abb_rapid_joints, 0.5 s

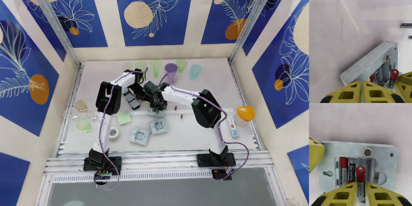R joints 47 119 91 -51 8 61, 317 -3 55, 22 4 -98, -24 -97 -9, 7. L joints -21 136 106 -63 43 13, 367 39 39, -29 -61 -74, -42 -62 67, 0. Camera -203 24 971, 52 -1 -86, -3 -100 -1
T_ROB_R: MoveAbsJ [46.7,119.0,90.8,-51.0,7.8,61.4], vmax, fine, tool0;
T_ROB_R: g_MoveTo 7.4;
T_ROB_L: MoveAbsJ [-21.2,136.4,106.0,-63.2,42.6,13.2], vmax, fine, tool0;
T_ROB_L: g_MoveTo 0.0;

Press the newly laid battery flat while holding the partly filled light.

T_ROB_R: MoveAbsJ [46.2,120.5,92.6,-51.7,7.0,63.1], vmax, fine, tool0;
T_ROB_R: g_MoveTo 0.0;
T_ROB_L: MoveAbsJ [-21.2,136.7,105.7,-63.5,40.9,13.0], vmax, fine, tool0;
